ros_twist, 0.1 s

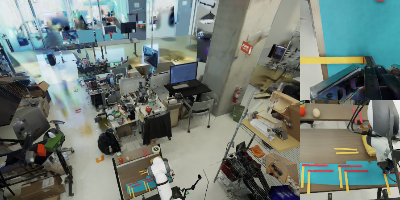R 522 -180 24, -1 0 -100, 100 0 -1, 0. Camera -528 370 2040, 77 -27 -57, -33 -95 0

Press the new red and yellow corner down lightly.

twist: {linear: {x: -0.003, y: -0.001, z: -0.005}, angular: {x: 0.00, y: 0.00, z: 0.00}}
gripper: {position: 0.000}
